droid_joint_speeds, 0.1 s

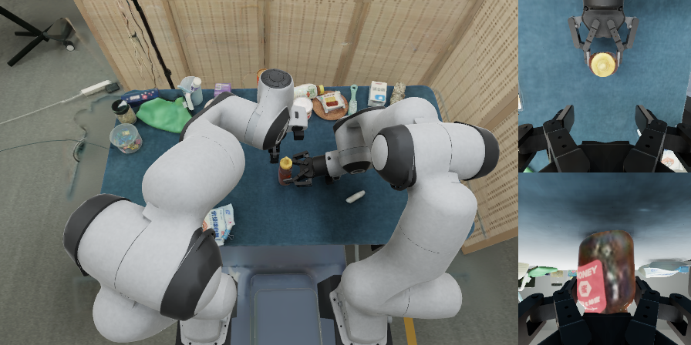R joints -5 29 8 -136 83 115 -28, 427 -28 60, -2 93 -38, -100 -2 1, 58. L joints -8 -8 -19 -136 -3 128 18, 423 26 243, 0 0 -100, -100 -2 0, 70. Camera -45 53 1088, 42 2 -91, 0 -100 -2

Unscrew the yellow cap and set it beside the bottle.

[0.00, -0.01, 0.00, -0.01, 0.00, 0.00, 0.00, 0.78, 0.00, 0.04, -0.01, 0.03, 0.01, 0.00, -0.02, 0.18]
